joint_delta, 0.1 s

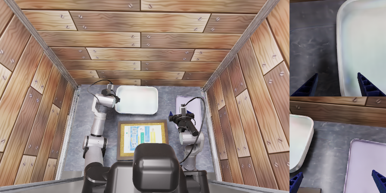R joints -11 -9 -7 -139 -14 88 -93, 439 -233 226, 81 9 -58, 14 -99 3, 103. L joints -48 25 -1 -75 22 85 82, 563 251 137, 48 -3 -88, -6 -100 0, 61. Camera 62 21 1270, 42 -1 -91, 1 -100 2

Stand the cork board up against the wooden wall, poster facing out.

L487495496530494490498499
